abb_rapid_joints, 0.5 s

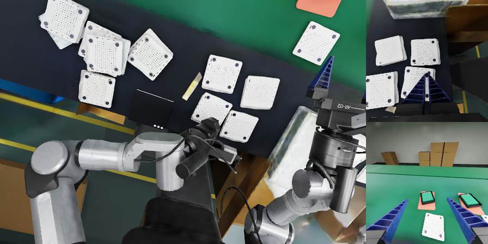R joints -11 -10 -3 -115 -18 43 -96, 538 -216 231, 95 15 -27, 16 -99 0, 103. L joints -30 35 -55 -119 46 66 110, 214 -45 65, 0 -58 -82, -100 0 0, 10. Camera 544 185 767, -43 -15 -89, 32 -95 0
T_ROB_R: MoveAbsJ [-10.5,-10.2,-2.6,-115.1,-17.5,43.5,-96.2], vmax, fine, tool0;
T_ROB_R: g_MoveTo 103.4;
T_ROB_L: MoveAbsJ [-29.5,35.2,-55.0,-119.0,45.5,66.0,110.2], vmax, fine, tool0;
T_ROB_L: g_MoveTo 9.7;

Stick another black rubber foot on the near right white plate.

T_ROB_L: MoveAbsJ [-35.6,22.8,-55.2,-106.6,43.7,68.0,110.3], vmax, fine, tool0;
T_ROB_L: g_MoveTo 1.9;
